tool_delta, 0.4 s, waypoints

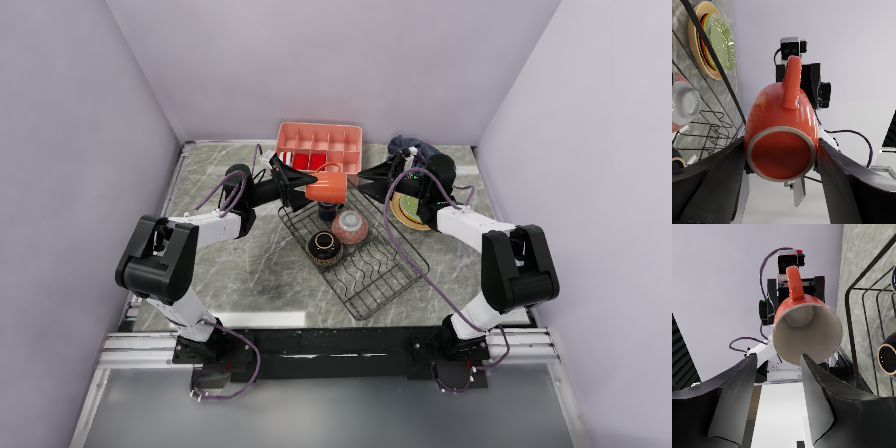R 80 595 489, -91 4 40, 1 100 -7, 47. L -49 625 487, 90 2 43, 1 -100 3, 71. Camera 857, 2 86 51, 100 -2 0

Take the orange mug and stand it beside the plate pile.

R499488501503499495505 L501500500499501501459
